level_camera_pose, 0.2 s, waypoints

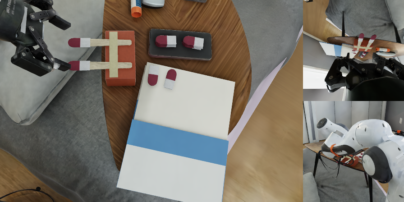R -149 499 245, 58 82 -1, -10 9 99, 88. Camera 629, 3 96 27, 100 -3 0
R463625311558582499490509599088

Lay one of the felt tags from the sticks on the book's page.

R466624313563578501498500600088
